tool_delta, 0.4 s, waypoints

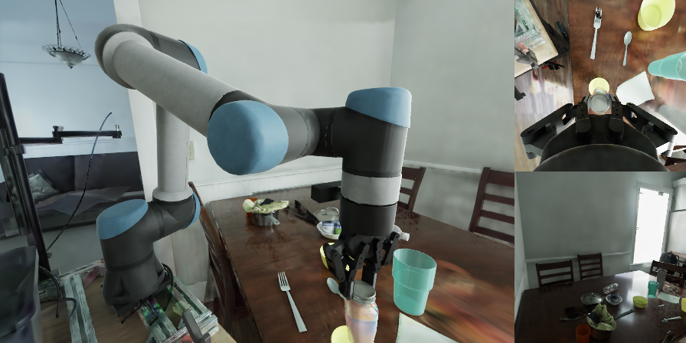R 157 262 301, -2 100 4, 94 0 35, 38. Camera 475, -1 21 98, 100 4 0

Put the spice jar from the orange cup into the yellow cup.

R504499545501508500462
